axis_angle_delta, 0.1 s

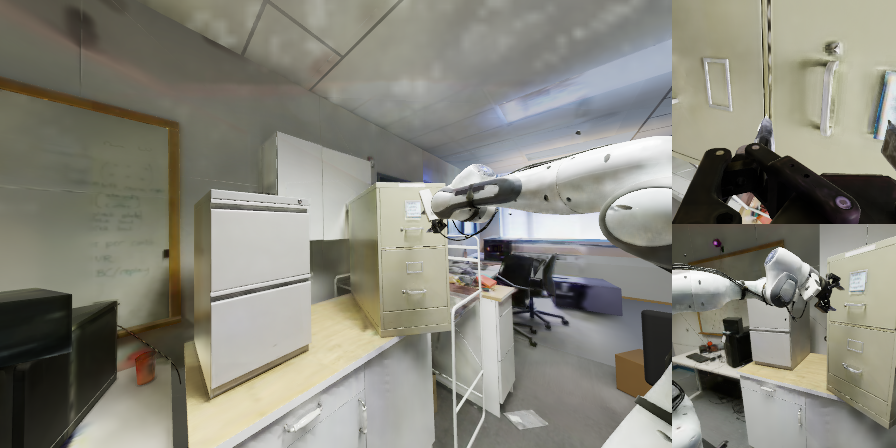R 544 -359 561, 80 -40 -44, 39 -22 90, 88. Camera 46 496 545, 82 -58 2, -58 -82 -3

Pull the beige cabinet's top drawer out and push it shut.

position: 0.3 -0.9 0.8; rotation: -0.96 -0.27 0.05 1.7
